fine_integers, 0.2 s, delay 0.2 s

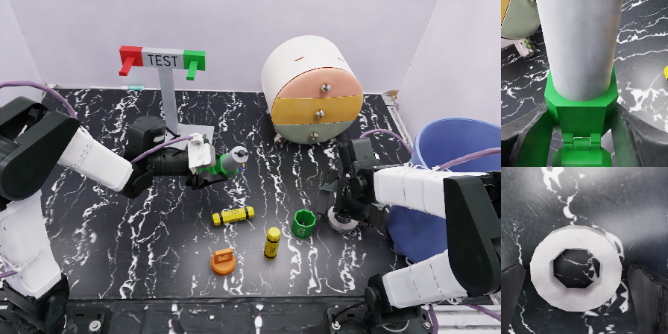R 255 -284 20, 52 -14 -84, -26 -97 1, 87. L 324 5 98, 21 -96 -19, -87 -10 -48, 46. Camera -254 -10 708, 69 -6 -72, -2 -100 6
25501,-28392,1962,29152,-3808,8571,8662,32440,543,9804,12488,-16751,15691,4602

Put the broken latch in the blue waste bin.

26301,-26500,7215,30102,-1209,8838,8748,32444,550,9786,12501,-16750,15685,3528
